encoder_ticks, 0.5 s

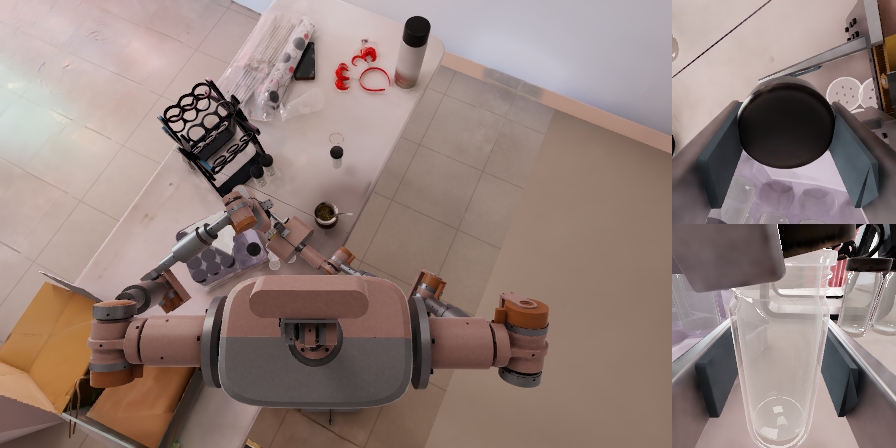R joints 121 -106 -154 -33 29 -24 -4, 430 214 55, 63 77 -5, 77 -64 0, 39. L joints -107 -79 144 -115 -13 103 1, 425 214 103, 21 -9 -97, -84 -52 -13, 43. Camera -43 -42 1355, 33 1 -94, 1 -100 -1
3425,837,290,1677,2373,1772,2003,39,835,1150,3682,745,1896,3224,2057,43

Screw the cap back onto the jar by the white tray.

3425,837,290,1677,2373,1772,2002,0,775,1103,3655,844,1810,3292,2071,0
